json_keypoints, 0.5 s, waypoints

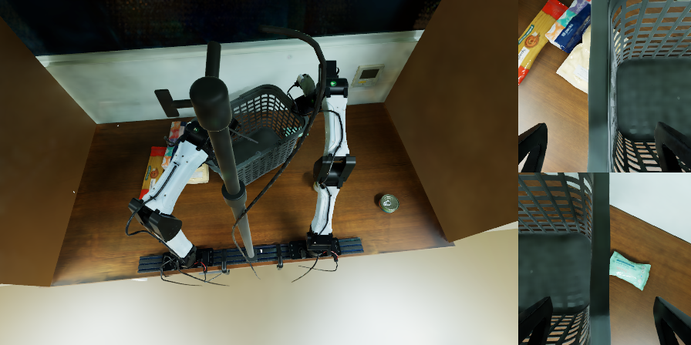R 506 -244 306, 52 30 -80, 48 -88 -1, 81. L 313 131 310, 49 29 -82, 49 -87 -2, 82. Camera -164 -29 1014, 47 -3 -88, -8 -100 -1
{"right": {"points": [443.2, -279.5, 401.9, 482.1, -199.6, 306.8, 530.2, -288.6, 305.5]}, "left": {"points": [254.9, 96.1, 409.2, 338.1, 86.4, 309.4, 288.8, 175.2, 311.3]}}

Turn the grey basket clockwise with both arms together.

{"right": {"points": [454.4, -268.8, 372.6, 488.3, -189.2, 275.6, 535.2, -277.6, 271.1]}, "left": {"points": [262.1, 106.2, 381.2, 339.5, 98.6, 276.9, 292.8, 187.2, 284.1]}}
